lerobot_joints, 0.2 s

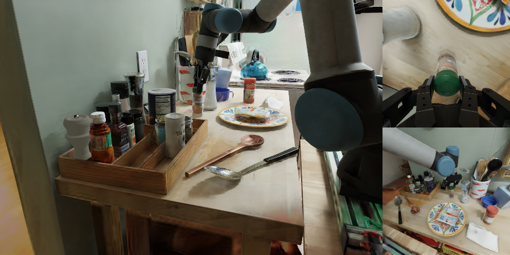R joints -222 -68 100 -123 -78 98, 571 -261 114, 16 14 -98, -65 76 0, 38. Camera 128 645 311, 44 -84 -34, -89 -46 0
{"j1.pos": -221.6, "j2.pos": -68.1, "j3.pos": 99.5, "j4.pos": -123.1, "j5.pos": -78.1, "j6.pos": 98.3, "grip.pos": 44}

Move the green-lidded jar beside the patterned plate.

{"j1.pos": -221.3, "j2.pos": -73.0, "j3.pos": 104.4, "j4.pos": -124.2, "j5.pos": -78.3, "j6.pos": 104.0, "grip.pos": 0}
